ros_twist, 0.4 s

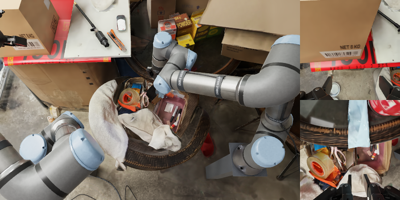R 393 -36 99, -10 4 -99, -38 -92 0, 26. L 373 538 438, 48 0 -88, -1 -100 -1, 88. Camera -170 -14 1137, 40 2 -92, 1 -100 -1

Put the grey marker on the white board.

right_twist: {linear: {x: -0.100, y: -0.118, z: -0.233}, angular: {x: -0.39, y: -0.40, z: 0.36}}
right_gripper: {position: 0.026}
left_twist: {linear: {x: 0.000, y: 0.000, z: 0.000}, angular: {x: 0.00, y: 0.00, z: 0.00}}
left_gripper: {position: 0.088}
